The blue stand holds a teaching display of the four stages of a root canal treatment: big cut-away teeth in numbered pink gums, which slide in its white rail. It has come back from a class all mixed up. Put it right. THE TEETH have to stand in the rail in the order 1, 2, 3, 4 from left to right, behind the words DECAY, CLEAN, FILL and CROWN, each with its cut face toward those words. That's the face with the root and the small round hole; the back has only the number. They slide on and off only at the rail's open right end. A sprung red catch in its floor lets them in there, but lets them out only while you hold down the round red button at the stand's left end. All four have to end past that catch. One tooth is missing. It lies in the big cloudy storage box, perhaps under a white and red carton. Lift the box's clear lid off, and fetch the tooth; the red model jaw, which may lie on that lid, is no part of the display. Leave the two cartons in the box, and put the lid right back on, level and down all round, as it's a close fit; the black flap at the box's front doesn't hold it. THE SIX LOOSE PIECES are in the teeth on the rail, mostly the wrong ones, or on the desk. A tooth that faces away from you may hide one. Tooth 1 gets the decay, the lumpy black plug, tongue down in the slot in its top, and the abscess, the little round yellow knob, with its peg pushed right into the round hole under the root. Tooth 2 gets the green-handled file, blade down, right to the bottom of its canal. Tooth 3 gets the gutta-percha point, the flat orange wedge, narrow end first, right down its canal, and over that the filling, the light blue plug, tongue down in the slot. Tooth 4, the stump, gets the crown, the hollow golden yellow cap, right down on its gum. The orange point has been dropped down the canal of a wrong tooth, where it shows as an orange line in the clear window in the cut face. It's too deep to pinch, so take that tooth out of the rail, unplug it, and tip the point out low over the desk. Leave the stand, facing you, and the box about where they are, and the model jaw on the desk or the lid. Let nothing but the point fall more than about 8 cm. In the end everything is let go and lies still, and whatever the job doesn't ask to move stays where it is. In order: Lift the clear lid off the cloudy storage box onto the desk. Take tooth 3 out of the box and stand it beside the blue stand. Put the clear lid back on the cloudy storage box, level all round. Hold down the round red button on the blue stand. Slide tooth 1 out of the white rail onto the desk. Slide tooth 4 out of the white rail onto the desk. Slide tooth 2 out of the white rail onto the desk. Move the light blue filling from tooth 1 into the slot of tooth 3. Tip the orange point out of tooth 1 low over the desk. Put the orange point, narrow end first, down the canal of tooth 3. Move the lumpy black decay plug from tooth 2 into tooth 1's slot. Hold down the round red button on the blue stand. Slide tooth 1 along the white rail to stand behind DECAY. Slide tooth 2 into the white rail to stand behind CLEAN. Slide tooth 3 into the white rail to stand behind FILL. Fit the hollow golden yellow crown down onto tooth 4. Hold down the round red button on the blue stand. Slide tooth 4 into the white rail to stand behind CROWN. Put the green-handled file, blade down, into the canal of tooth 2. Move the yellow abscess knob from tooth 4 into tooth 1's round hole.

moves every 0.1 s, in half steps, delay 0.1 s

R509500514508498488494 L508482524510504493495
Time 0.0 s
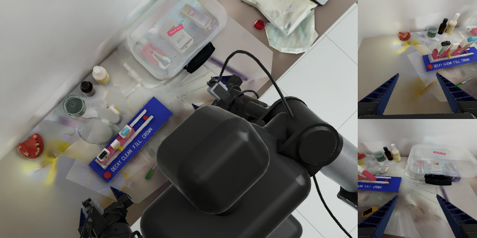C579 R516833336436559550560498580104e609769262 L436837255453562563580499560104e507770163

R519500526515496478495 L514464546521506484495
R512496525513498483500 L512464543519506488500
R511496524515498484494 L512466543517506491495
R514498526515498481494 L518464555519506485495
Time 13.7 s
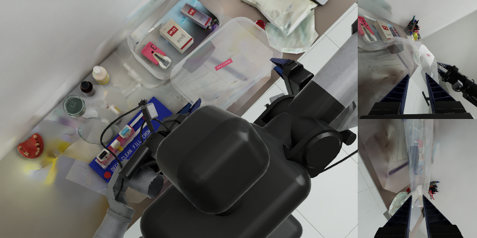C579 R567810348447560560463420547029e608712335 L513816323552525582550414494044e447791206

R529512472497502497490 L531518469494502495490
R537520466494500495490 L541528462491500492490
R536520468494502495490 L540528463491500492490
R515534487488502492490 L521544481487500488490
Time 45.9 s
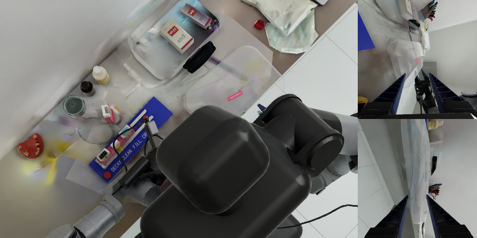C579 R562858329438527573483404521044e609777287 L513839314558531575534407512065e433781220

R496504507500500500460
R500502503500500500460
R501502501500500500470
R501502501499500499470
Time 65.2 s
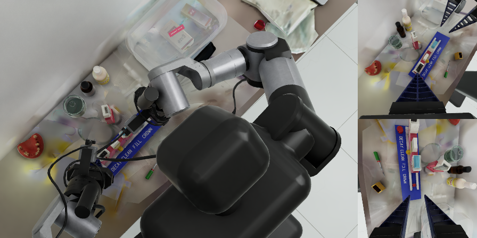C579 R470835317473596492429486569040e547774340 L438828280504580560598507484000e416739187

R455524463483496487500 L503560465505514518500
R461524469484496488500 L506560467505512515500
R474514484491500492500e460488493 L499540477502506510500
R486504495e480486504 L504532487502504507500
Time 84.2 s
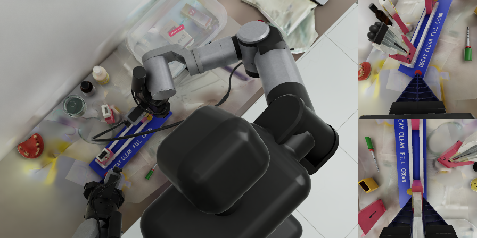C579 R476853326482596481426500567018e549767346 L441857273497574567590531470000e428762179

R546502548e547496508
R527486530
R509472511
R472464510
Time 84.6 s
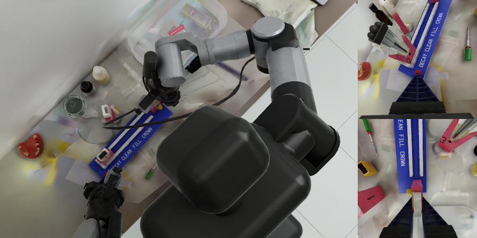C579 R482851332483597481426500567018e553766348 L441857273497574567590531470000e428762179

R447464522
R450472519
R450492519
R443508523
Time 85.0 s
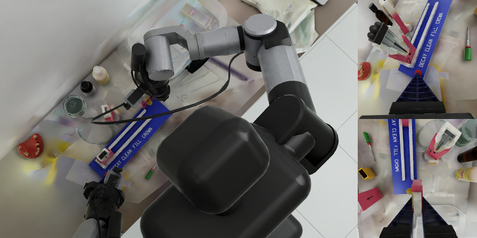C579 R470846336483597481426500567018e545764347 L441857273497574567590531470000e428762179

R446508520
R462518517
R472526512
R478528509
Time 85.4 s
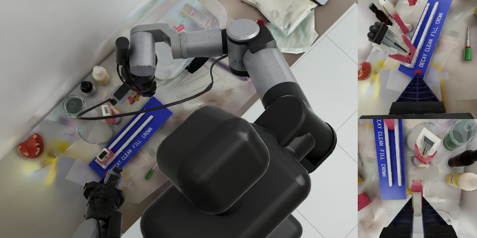C579 R463850339483597481426500567018e537764344 L441857273497574567590531470000e428762179

R481520509
R485516508
R492510506
R496508502
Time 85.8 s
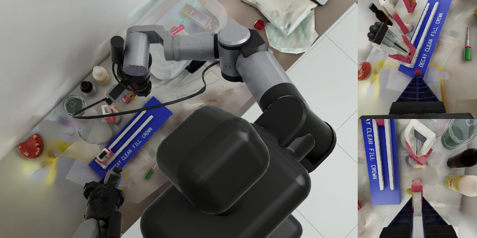C579 R460854340483597481426500567018e532765342 L441857273497574567590531470000e428762179

R497510500
R497510500
R499510501
R500512500
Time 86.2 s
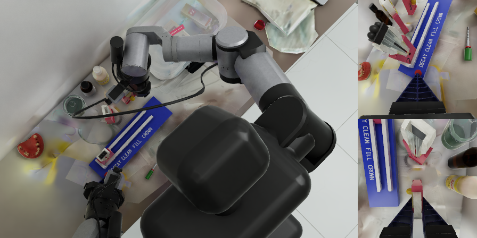C579 R460855340482597481426500567018e531766341 L441857273497574567590531470000e428762179

R500508500
R503508500e496492504
R500508500e497490506
R502502507501502499519
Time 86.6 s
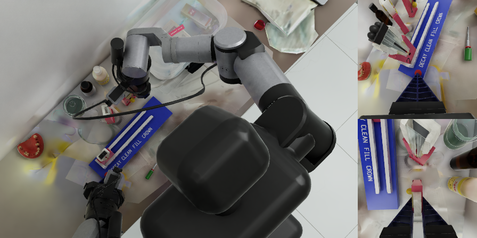C579 R459857340482596480426500567021e531766341 L441857273497574567590531470000e428762179

R502502504501502499519
R501500501500500500512
hold
hold
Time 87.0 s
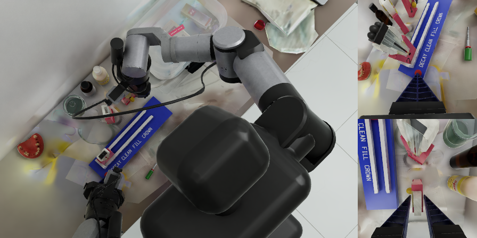C579 R460857340483597481426500567036e531765342 L441857273497574567590531470000e428762179

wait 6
R506472505
R510442512
R506424508
R501422496
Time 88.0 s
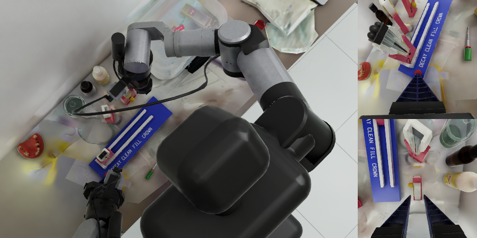C579 R462848342483597481427500568036e533761345 L441857273497574567590531470000e428762179

R487424461
R476424432
R473446423
R475468430
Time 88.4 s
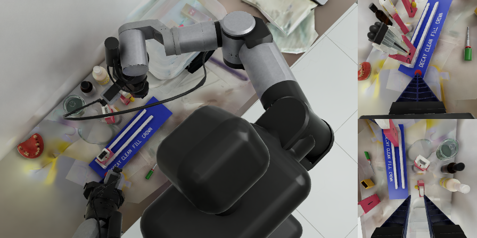C579 R457833329482596481427500568036e532757347 L441857273497574567590531470000e428762179

R481480433
R487488458
R486494457
R482498443
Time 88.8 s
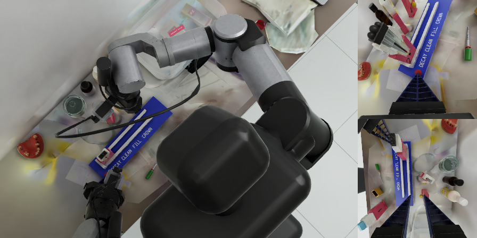C579 R455831321482597481427500568036e528757344 L441857273497574567590531470000e428762179

R479496426
R487498458
R487504458e479516475
R482512445e472522466
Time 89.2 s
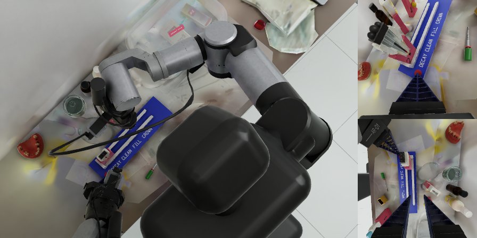C579 R451831310482597481426499568036e522758340 L441857273497574567590531470000e428762179

R482516431
R490512461
R493518472
R491522475
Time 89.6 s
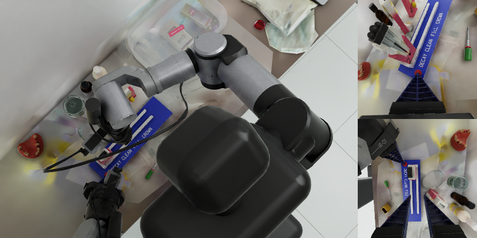C579 R448833300482597481426500567036e518761335 L441857273497574567590531470000e428762179

R493522472
R494520480
R495518485
R498514487
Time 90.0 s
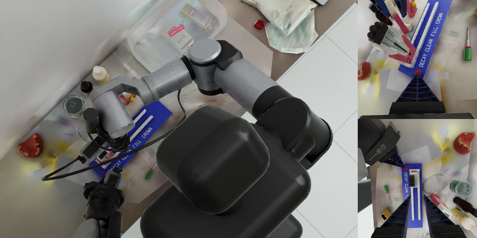C579 R446837295482596481426500567036e516763332 L441857273497574567590531470000e428762179

R500512489
R498510490
R498510490e491490497
R498508490e492488500
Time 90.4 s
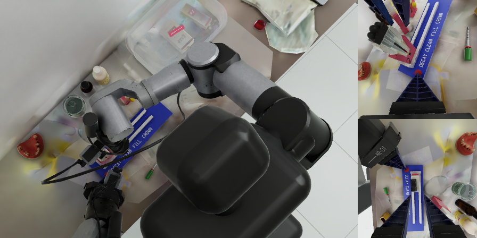C579 R446839292482596480426500567036e515763330 L441857273497574567590531470000e428762179

R499506499
R499506499
R498504496
hold
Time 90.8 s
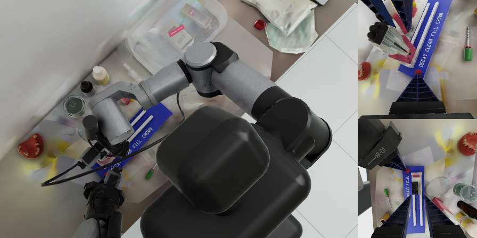C579 R446840292483597480426500567036e514762330 L441857273497574567590531470000e428762179

hold
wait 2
R497520497
R494536495
R500528494
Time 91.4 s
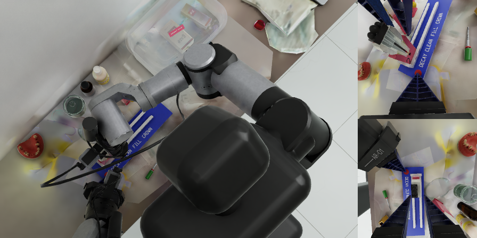C579 R445843292482596481426500567036e514763329 L441857273497574567590531470000e428762179

R498524496
R496526496
R500528494
R500516497
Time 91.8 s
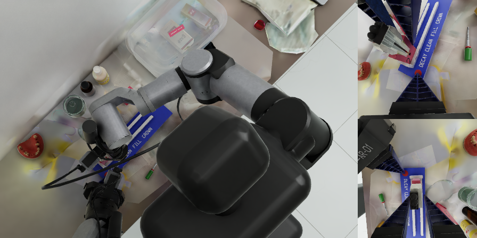C579 R444848291482596481426500568036e513765326 L441857273497574567590531470000e428762179

R500514497e493492499
R497514497e491490497
R497512503
R499510499
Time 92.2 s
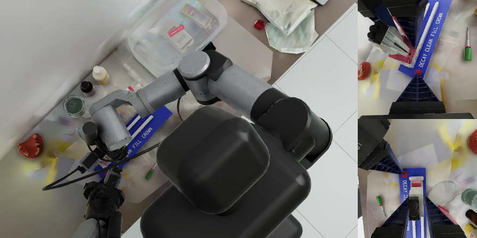C579 R444851290482597481426500568036e512765325 L441857273497574567590531470000e428762179

R498510496
R500510497
R501510499500500500495
R501510499500500500495
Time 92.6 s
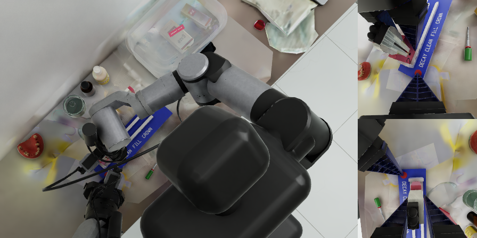C579 R443852290482597481426500568035e511765325 L441857273497574567590531470000e428762179

R500508497500500500490e493494499
R501504499500500500490e494492500
R500500503501498499490
R500500503501500499490
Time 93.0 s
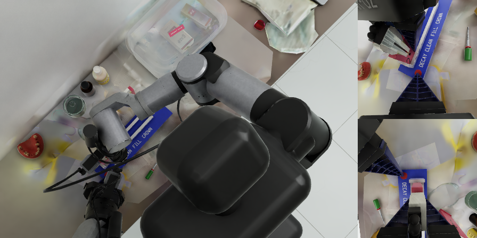C579 R443853289482597481426500567021e511764324 L441857273497574567590531470000e428762179

R500498500500500500490
R500498500500500500491
R500500500500500500495
R500500500500500500495
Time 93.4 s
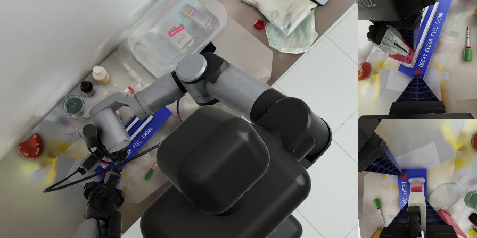C579 R443853289483597481426500567018e511764325 L441857273497574567590531470000e428762179

R500500500500500500495
R500500500500500500505
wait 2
R518500519
R535500538
R543500548
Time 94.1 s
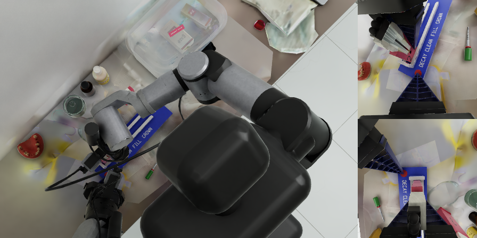C579 R448853294482597481426500567018e515764329 L441857273496574567590531470000e428762179

R543500545
R543502545
R543502545
R541500544
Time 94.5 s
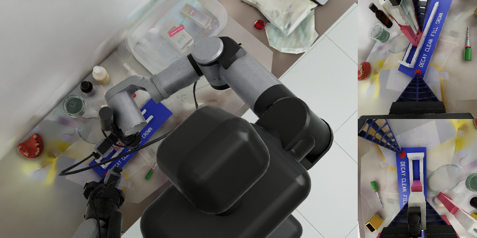C579 R455853303483597481426500567018e523764337 L441857273496574567590531470000e428762179

R541500544
R541500544
R541500544
R541502544
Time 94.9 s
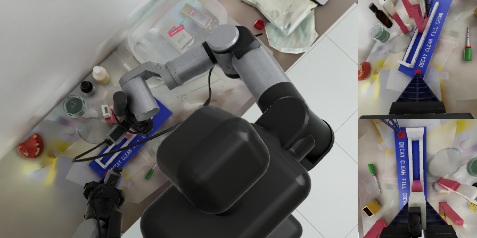C579 R464853312483597481426500567018e532762343 L441857273496574567590531470000e428762179

R541502544
R543500545
R544502546e550502517
R543502545e550502514
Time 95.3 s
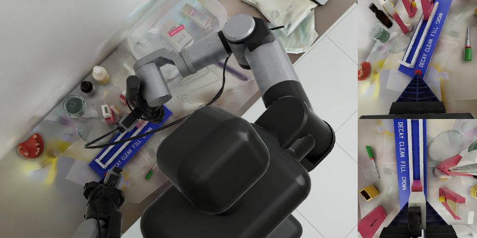C579 R472853322482597481426500567018e541760348 L441857273496574567590531470000e428762179

R543502545
R544502546
R544502546
R531490529
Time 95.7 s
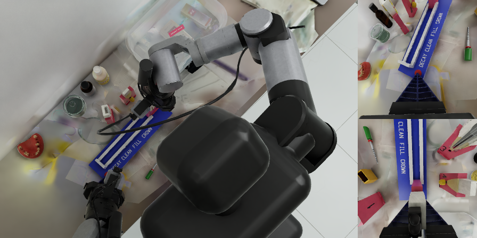C579 R480853331482597481426500567018e550758351 L441857273496574567590531471000e428762179

R519478509
R532450497
R557430504
R567450505
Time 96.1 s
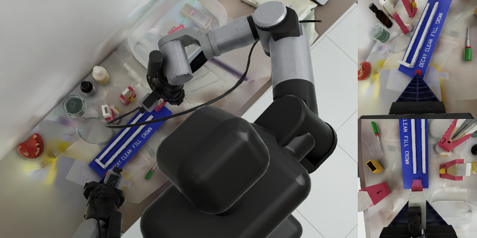C579 R490843334482597481426500568018e561752354 L441857273496574567590531471000e428762179

R569476499
R569490499e568484497
R565504500e563490493
R569518502
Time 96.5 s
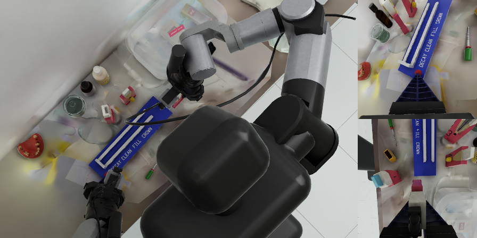C579 R502841334482597481426500567018e572747355 L441857273496574567590531471000e428762179

R568522500
R555534499
R538540497
R531538499
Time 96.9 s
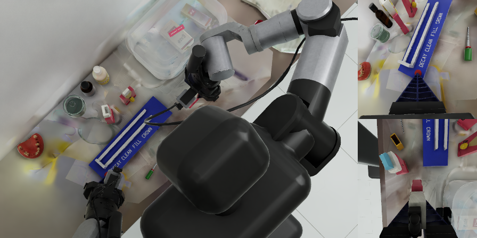C579 R513847334482597481426500567018e580746353 L441857273496574567590531471000e428762179

R526530502
R521526501
R513516501
R507514498
